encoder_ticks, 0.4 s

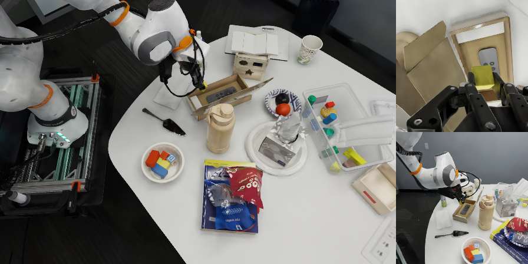R joints 3 4 5 -147 -25 168 26, 515 91 163, 30 -3 -95, -8 99 -6, 29. Camera 468 -508 918, 3 46 -88, 100 -6 0
2082,2092,2108,379,1763,3961,2343,29

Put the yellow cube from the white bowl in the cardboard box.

2055,2202,2150,485,1826,4023,2218,2
